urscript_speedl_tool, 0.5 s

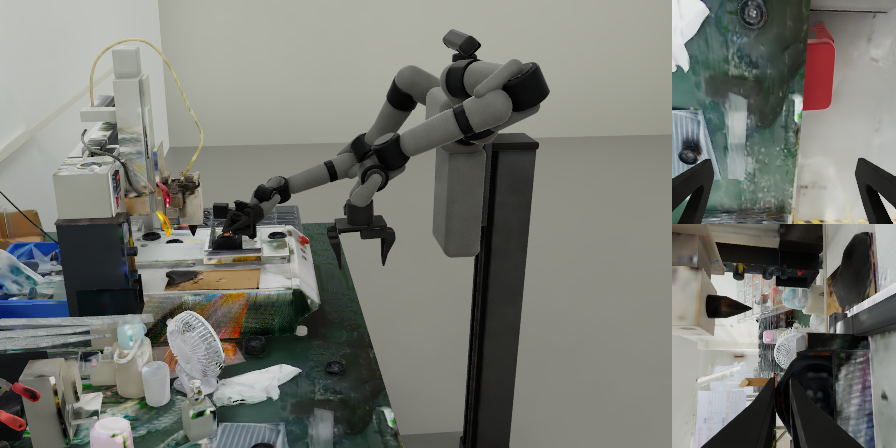R -289 696 1841, -50 12 -86, -2 99 15, 9. L 54 618 1459, 4 100 -1, 99 -4 13, 89. Camera 931, 0 34 94, 100 0 0

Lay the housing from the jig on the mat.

speedl(in_tool([0.005, -0.006, -0.001, -0.01, 0.01, 0.00]), a=5) # right
rq_move(255) # right
speedl(in_tool([0.000, 0.000, 0.000, 0.00, 0.00, 0.00]), a=5) # left
rq_move(2) # left
